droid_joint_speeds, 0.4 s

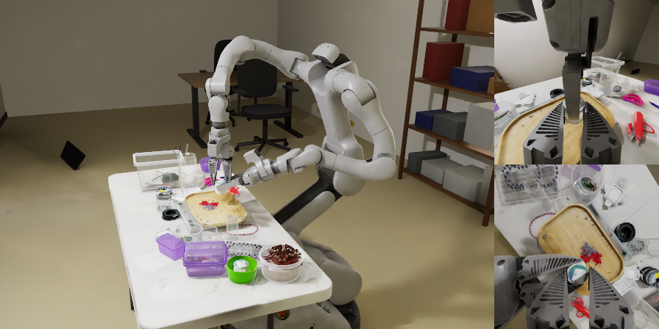R joints 45 -4 -131 -80 131 -60 -4, 465 -6 132, 0 0 -100, 82 -58 0, 50. L joints 97 21 17 -139 -7 40 -9, 461 -4 123, 75 -52 -41, -57 -82 0, 49. Camera 958 1691 856, -32 -88 -34, -94 34 0

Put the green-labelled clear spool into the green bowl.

[0.00, 0.00, 0.00, 0.00, -0.01, 0.00, 0.01, 0.47, 0.00, 0.00, 0.00, 0.00, 0.00, 0.00, 0.00, 0.65]
